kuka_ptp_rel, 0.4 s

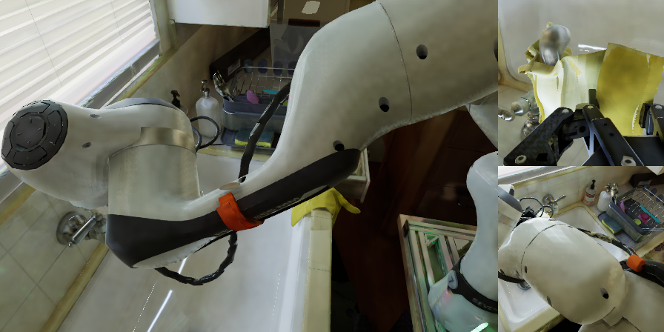R joints 39 27 -27 -89 -20 114 19, 680 88 368, 12 -48 -87, -4 87 -49, 39. Camera 391 433 828, 18 -73 -66, -97 -24 0

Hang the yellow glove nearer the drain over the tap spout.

PTP_REL {A1 0.96, A2 1.63, A3 -0.54, A4 -0.24, A5 -1.78, A6 0.25, A7 1.64}
GRIP(0.4)
